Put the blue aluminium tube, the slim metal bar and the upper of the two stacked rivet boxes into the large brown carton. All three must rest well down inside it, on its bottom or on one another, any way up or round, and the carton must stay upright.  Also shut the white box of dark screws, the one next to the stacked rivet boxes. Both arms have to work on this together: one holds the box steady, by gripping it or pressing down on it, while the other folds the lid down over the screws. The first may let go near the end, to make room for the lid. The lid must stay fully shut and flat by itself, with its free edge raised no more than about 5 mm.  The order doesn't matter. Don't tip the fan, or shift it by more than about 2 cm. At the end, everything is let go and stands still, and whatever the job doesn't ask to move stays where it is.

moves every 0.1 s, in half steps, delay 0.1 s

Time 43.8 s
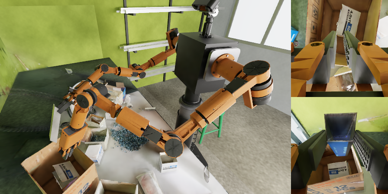C535 R393614381446535424429530564040e490616494 L417639339455589502546521586015e522597320 E500552

R526514525486496482490 L533468525500500500516
R530512528483496479490 L542462529500500500515
R526512527487498480490 L536466528500500500511
R531516531483498477490 L532472527501502498511
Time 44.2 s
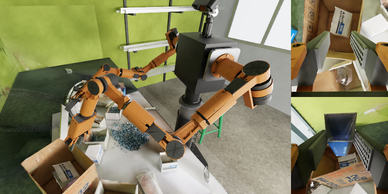C535 R400617387453534419433547558040e494623498 L425631345455589502546521586033e523597319 E500552

R539518535478496472490 L534470529501504498510
R540526537479496468490 L535474534501506498513e494506517
R539524535479496470490 L534476536499508496508e491504520
R539526533477496469490 L533478540500512494509
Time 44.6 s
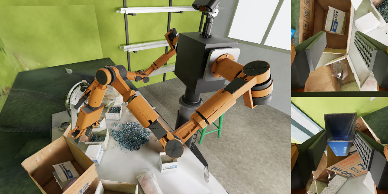C535 R408621393462530413444567548040e499631502 L432626350457590503549520585045e522597320 E500552

R537528532477496469490 L533484542502514492506
R536530530477496469490 L530488543503516490507
R536530530477496469490 L530490545501520490500
R536532528477496469490e528532526 L529492547501522488500
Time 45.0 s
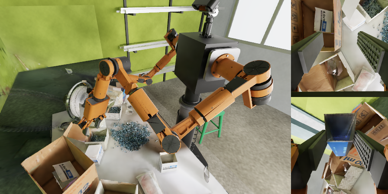C535 R415626400470522407459585534040e505638506 L439622359464593508559516579053e520595323 E500552

R534534527477496469490e529530524 L527496548504524486500e484492531
R532536527479496470490 L525498548504524486500e483494535
R529532522480496472490 L524502543503520488500
R519520513486496482490 L516500527502512492500
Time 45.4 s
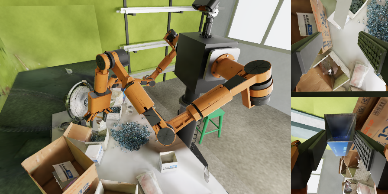C535 R422632406476513404478596518040e512644510 L445622369475596515573509568054e517593329 E500552

R518518511489498485490 L513500522500510494500
R517518513490498483490 L513500522500512494500
R515516512489498485490 L511500521502512494500
R514514510491498487490 L508500517502510494500e494504523
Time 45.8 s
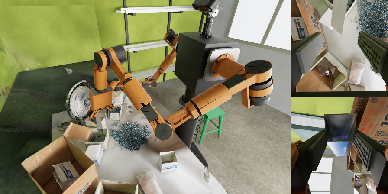C535 R426636408479507402490599510040e516646511 L448622374481596518579504561054e515591332 E500552

R511510507494498490490 L507500514501506496500e493506525
R509508504496498493490e503508513 L505500512501504498500
R507508504495498495490e503508513 L506500508501504498500
R507508506495500495490 L506500508501504498500
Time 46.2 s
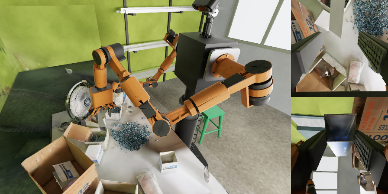C535 R428637410481503402495600504040e517647512 L449621377484597519582502557054e514591335 E500552

R507508504496500493490 L504502509501506498500
R507508504496498493490 L504502509501506496500
R505504503 L503500505e495504517
Le498508516
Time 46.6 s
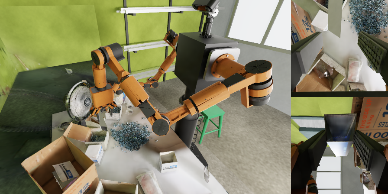C535 R429639411481502402499600502040e518648513 L450622378487597520584500554054e514591336 E500552

hold
hold
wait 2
L492516506
L485530511
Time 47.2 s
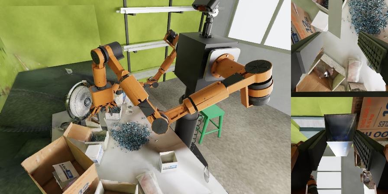C535 R429639411482502402500600502040e518648513 L450622379487597520584500554054e513591338 E500552

L482540514
L480542513
L483538510
L490524508
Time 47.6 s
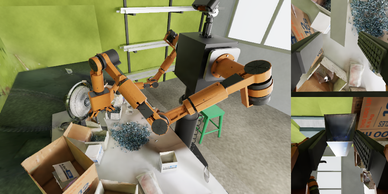C535 R429639411482502402500600502040e518648513 L446629381487597520584500554054e514594340 E500552

L495520505500500500495
L497522505500500500495
L497520505500500500495
L497514503
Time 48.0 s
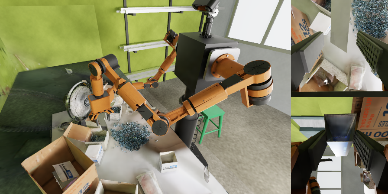C535 R429639411482502402500600502040e518648513 L445634382487597520584500554050e514596341 E500552

L499512502
L499508502
L498508501
L498510501
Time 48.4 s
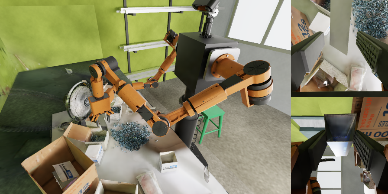C535 R429639411482502402500600502040e518648513 L444636383487597521584500554049e515597341 E500552

L499510502
L499510502
L499506502
hold
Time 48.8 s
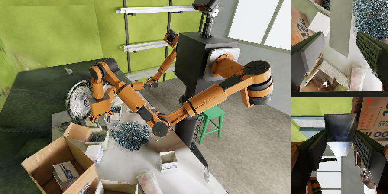C535 R429639411482502402500600502040e518648513 L444638383487597521584500554049e515598341 E500552

hold
hold
L500500500500500500467
L500500500500500500467
L500500500500500500478
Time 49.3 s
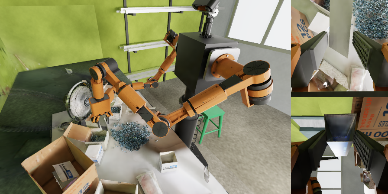C535 R429639411481502402500600502040e518648513 L444638383487597521584500554033e515598341 E500552

L500502500500500500489
L500502500500500500489
L500500500500500500489
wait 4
R500502500500500500524
R500502500500500500524
